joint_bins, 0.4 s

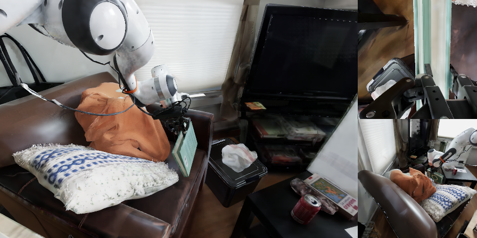R joints -15 64 9 -77 -43 135 18, 701 -168 359, -1 -36 -93, -5 93 -36, 24. Camera 35 -389 861, 81 29 -50, 37 -93 5

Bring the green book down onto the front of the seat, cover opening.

128 128 128 128 128 127 128 0
